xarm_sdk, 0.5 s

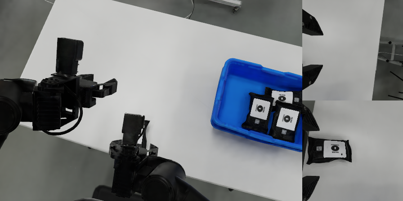R 276 79 115, 40 5 -91, 11 -99 0, 85. L 401 201 263, 57 -13 -81, -1 -99 15, 59. Camera 152 -1 1013, 29 8 -95, 25 -97 0
right.set_servo_cartesian([275.8, 79.3, 115.4, -179.8, -23.8, 6.5])
right.set_gripper_position(706)
left.set_servo_cartesian([401.2, 201.2, 262.6, 169.7, -34.4, 5.4])
left.set_gripper_position(485)

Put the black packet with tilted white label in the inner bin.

right.set_servo_cartesian([273.0, 87.9, 113.0, -180.0, -24.0, 6.8])
right.set_gripper_position(704)
left.set_servo_cartesian([401.1, 201.1, 262.5, 169.8, -34.4, 5.4])
left.set_gripper_position(492)
